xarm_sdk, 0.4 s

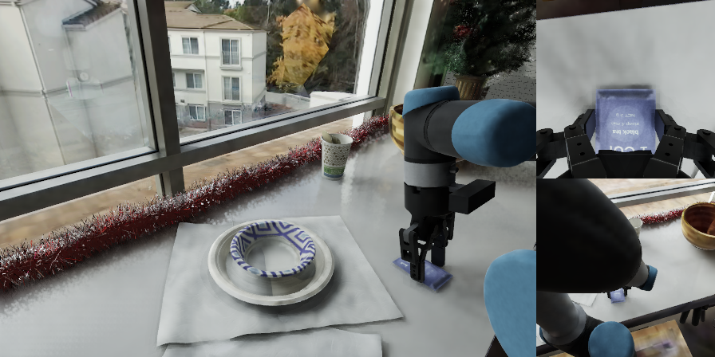R 253 -77 18, -25 4 -97, 14 99 0, 59. Camera 157 420 390, 64 -63 -45, -69 -72 3
arm.set_servo_cartesian([253.1, -76.6, 18.0, 179.9, -14.8, 172.2])
arm.set_gripper_position(587)

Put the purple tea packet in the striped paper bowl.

arm.set_servo_cartesian([284.8, -46.0, 54.4, 179.8, -14.9, 172.2])
arm.set_gripper_position(191)
